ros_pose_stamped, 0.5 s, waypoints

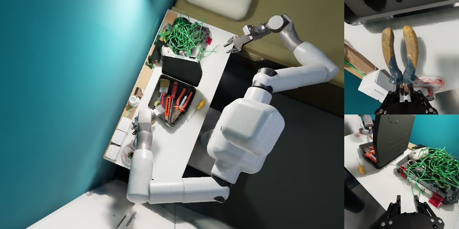R 184 -434 137, 61 61 -50, 71 -71 0, 30. L 433 168 64, 13 27 -95, -90 43 0, 20. Camera 233 152 1397, 5 -11 -99, -90 -43 0
right_pose: {position: {x: 0.1838, y: -0.4342, z: 0.1374}, orientation: {x: -0.801, y: -0.330, z: -0.462, w: 0.191}}
right_gripper: {position: 0.0298}
left_pose: {position: {x: 0.4334, y: 0.1675, z: 0.0636}, orientation: {x: -0.527, y: 0.836, z: 0.081, w: 0.131}}
left_gripper: {position: 0.0196}

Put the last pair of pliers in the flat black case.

right_pose: {position: {x: 0.1837, y: -0.4341, z: 0.1374}, orientation: {x: -0.800, y: -0.331, z: -0.462, w: 0.191}}
right_gripper: {position: 0.0295}
left_pose: {position: {x: 0.4295, y: 0.1534, z: 0.0686}, orientation: {x: -0.475, y: 0.866, z: 0.075, w: 0.137}}
left_gripper: {position: 0.0000}
